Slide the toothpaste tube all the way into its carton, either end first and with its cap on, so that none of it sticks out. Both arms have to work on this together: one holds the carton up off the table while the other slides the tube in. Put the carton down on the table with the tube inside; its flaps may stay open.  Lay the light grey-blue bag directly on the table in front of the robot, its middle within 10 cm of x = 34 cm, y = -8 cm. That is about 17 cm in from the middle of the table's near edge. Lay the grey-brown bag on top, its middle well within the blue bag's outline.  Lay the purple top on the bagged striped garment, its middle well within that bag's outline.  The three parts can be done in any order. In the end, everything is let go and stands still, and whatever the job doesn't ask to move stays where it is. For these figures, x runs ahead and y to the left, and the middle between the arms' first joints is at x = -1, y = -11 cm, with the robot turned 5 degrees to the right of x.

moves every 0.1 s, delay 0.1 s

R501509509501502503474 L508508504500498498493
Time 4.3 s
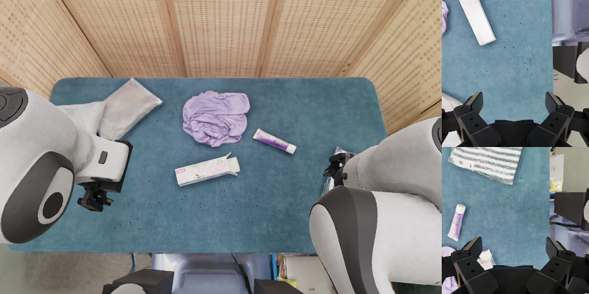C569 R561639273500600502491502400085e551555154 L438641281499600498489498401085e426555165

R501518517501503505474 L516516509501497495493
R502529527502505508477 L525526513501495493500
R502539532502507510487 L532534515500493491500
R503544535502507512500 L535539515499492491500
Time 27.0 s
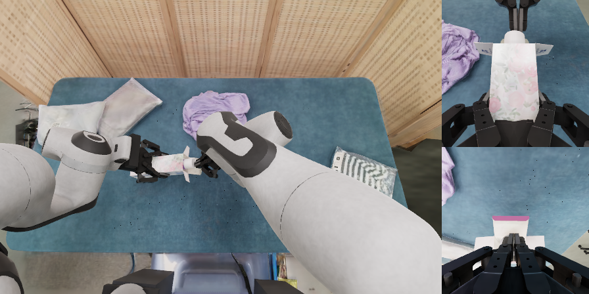C569 R480684305438578497505500400002e542556224 L456691307571571502503500400053e429555233

R481511509
R483510509
R484509509501503500499
R484509509500503500499
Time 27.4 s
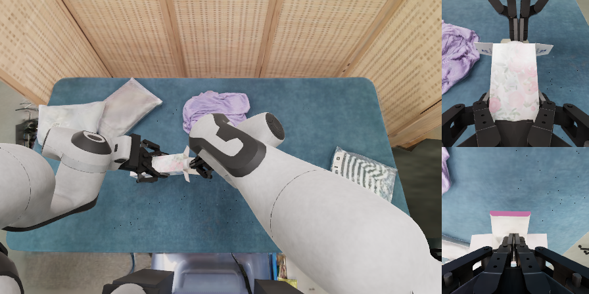C569 R477685305438578497505500400002e541557225 L456691307571571502503500400053e429555233

R484509509
R484510509
R486509509501503499499
R488508508501503499499
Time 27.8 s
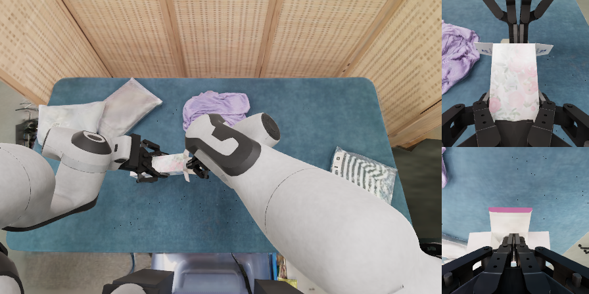C569 R474686305437578497505500400002e540558226 L456691307571571502503500400053e429555233

R491507508500503499499
R492507508500503499499
R493507509500503499499
R493507509500503499499
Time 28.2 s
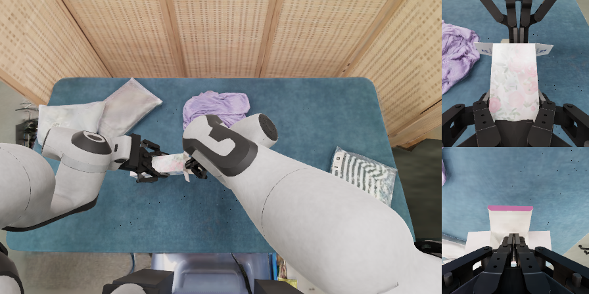C569 R474686305438578497505500400002e540558227 L456691307571571502503500400053e429555233

R494506507
R495505505
R498503503
hold
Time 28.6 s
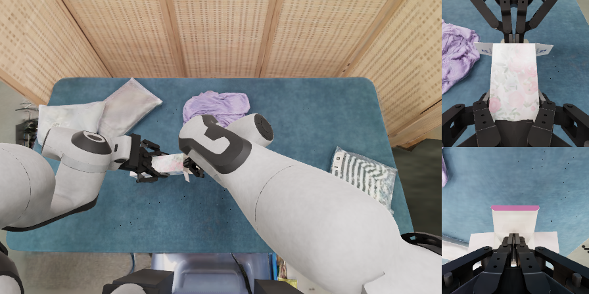C569 R472688307438578498503500400002e539559228 L456692307571571502503500400053e429555233

L502499500
L502499499
L502499499
L502499499
L502499499
L502499499
L502499499
L502499499
L502499499
L489502499
L477505498
L463508495500501500490
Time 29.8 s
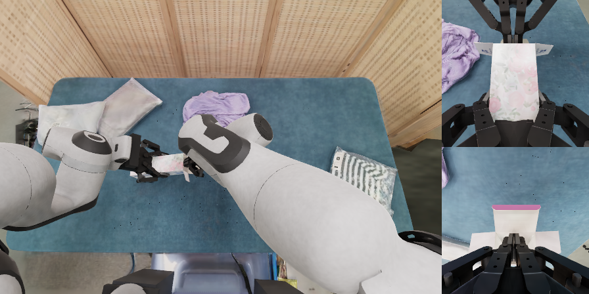C569 R472688307438578498502500400002e538560228 L456692307571571502503500400053e429555233

L450512493
R503500500 L439516491500502502490
R508501502 L444516494501501503490
R508501501 L446515491501501503490
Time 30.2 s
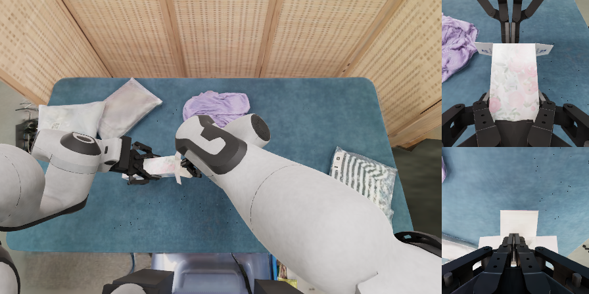C569 R471688308438579499502500400002e538560228 L444694305570571502503499400053e427555234

R503500498 L453514488501502503490
R498499496 L453514484501503503490
R497498495 L462512487501503502490
R496498495 L459512484500503502490
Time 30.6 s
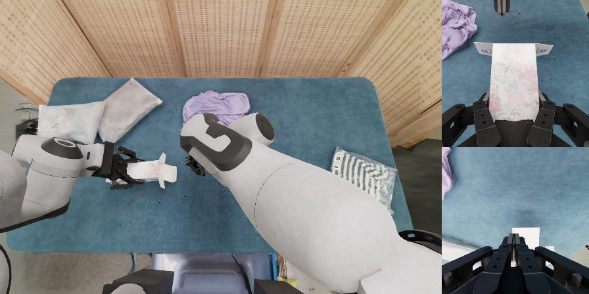C569 R473688308438579499501500400002e538560229 L433696301568574502503500400053e424556235

R497498495 L457513482500503503490
R498498497 L452514479500503504490
R500498498 L460511483501503503490
R501498499 L458512481501502503490
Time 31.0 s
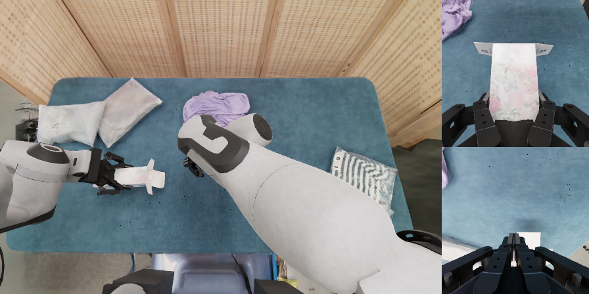C569 R472688307438579498503500400002e538560229 L421699297565576501502500400053e421556235

R502498500 L457512480501503503490
R501498499 L453513477500503503490
R500498499 L460512481500503503490
R500498499 L459513481500502503490
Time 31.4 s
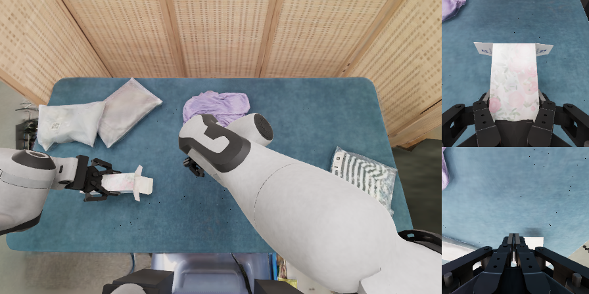C569 R472688307438579498503500400002e539560228 L411701291563578501502500400053e418557236

R500498499 L457514482500503504490
L453516482500503505490
L460514486500503504490
L463517489500502505490
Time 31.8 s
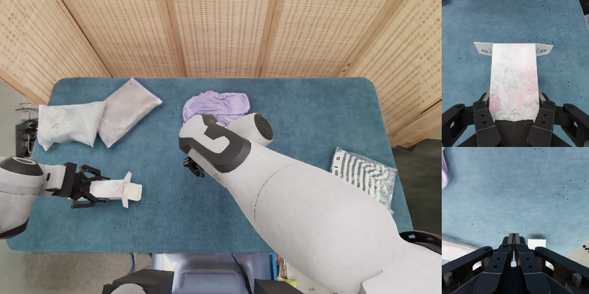C569 R472687307438579498503500400002e539559228 L402703288560580500501500400053e416558237

L467519491500503506490
L468521492500503507490
L471520493500503506490
L473519494500502506490
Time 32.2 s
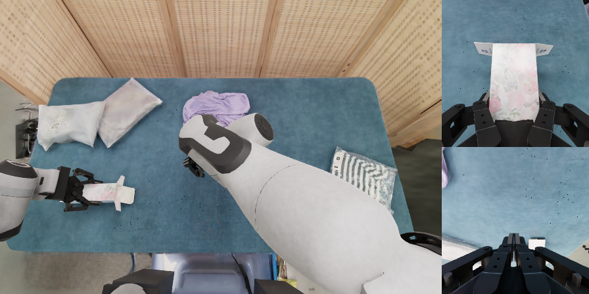C569 R472687307438579498503500400002e539559228 L396707286557582500501499400054e414559239

L475518495500502506490
L477517495501502506490
L478515496501502505490
L479514496501502505490
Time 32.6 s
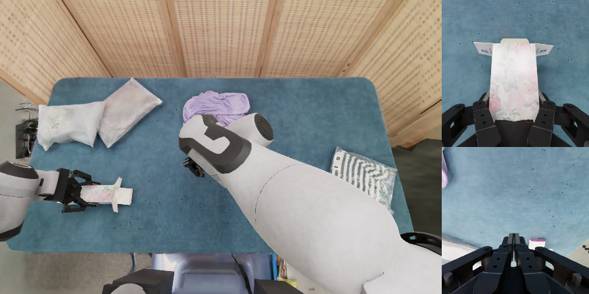C569 R472687307438579498503500400002e539559228 L393710286554584499500499400054e414561241

L479514497501502505490
L480514497501502505490
L482512497501502504490
L485510497501501503490
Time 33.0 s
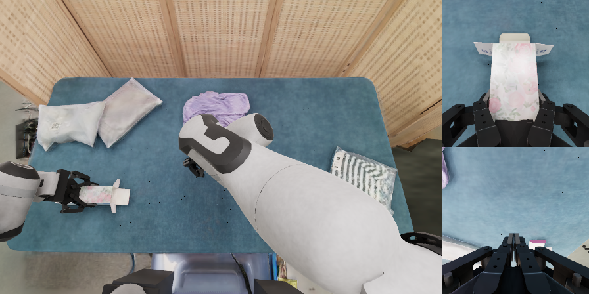C569 R472687307438579498503500400002e539559228 L391712285552585499500499400054e413562242

L486509498
L487508498
L487507498
L487507498
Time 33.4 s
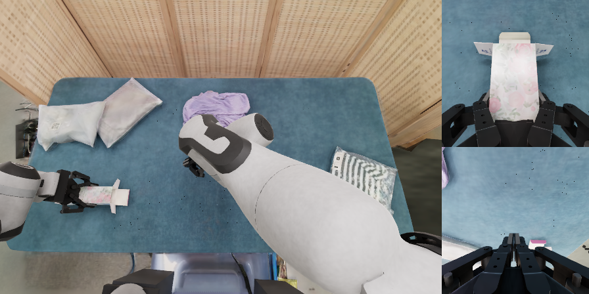C569 R472687307438579498503500400002e539559228 L390712285551586499499499400054e413562243

L489506498
L493505499
L497503500
hold
